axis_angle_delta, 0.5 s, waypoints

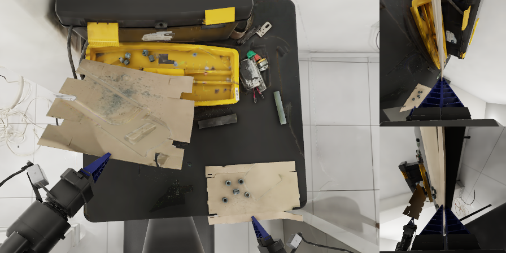R 42 -296 7, 87 36 -34, -36 -1 -93, 6. L 271 146 239, 72 -49 -48, 49 -12 86, 2. Camera 304 5 851, 6 -9 -99, 0 -100 9

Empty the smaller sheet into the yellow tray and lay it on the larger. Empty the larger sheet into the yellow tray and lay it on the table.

right position: 1.5 0.0 1.3; rotation: 0.54 -0.84 -0.12 3.9; gripper: 0.0
left position: -4.9 -3.0 -4.4; rotation: -0.16 -0.69 0.70 11.4; gripper: 0.0
